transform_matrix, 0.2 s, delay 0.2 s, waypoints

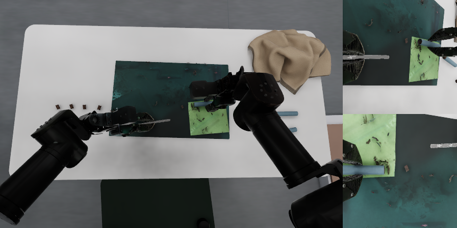R 477 -232 22, 1 18 -98, 100 -2 0, 17. L 426 -14 17, 4 -71 -71, -100 -5 0, 6. Camera 308 -34 850, 17 -7 -98, -10 -99 5
right matrix: 0.017 1.000 0.007 0.477 0.984 -0.018 0.177 -0.232 0.177 0.003 -0.984 0.022; gripper: 0.017
left matrix: 0.036 -0.999 0.040 0.426 -0.707 -0.054 -0.705 -0.014 0.706 -0.002 -0.708 0.017; gripper: 0.006

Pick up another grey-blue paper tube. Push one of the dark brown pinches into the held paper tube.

right matrix: 0.019 1.000 0.009 0.477 0.984 -0.020 0.179 -0.233 0.179 0.005 -0.984 0.021; gripper: 0.021
left matrix: 0.033 -0.999 0.038 0.426 -0.711 -0.050 -0.702 -0.014 0.703 -0.004 -0.711 0.017; gripper: 0.022
